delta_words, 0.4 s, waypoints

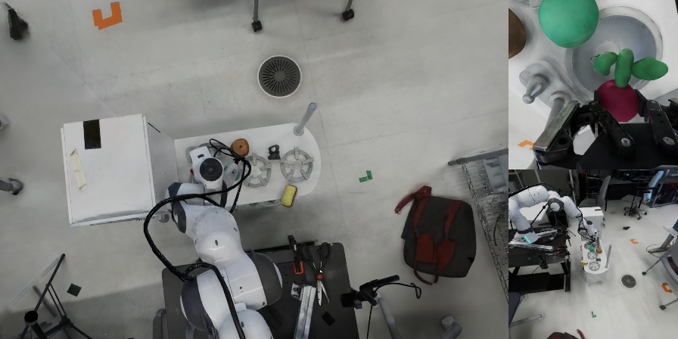R -207 1372 118, -22 98 3, -39 -6 -92, 49. Camera 1439, -1 99 10, 100 1 0

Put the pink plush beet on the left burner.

R right 74 up 45 near 9 tipnear 1 cw 19 close 40
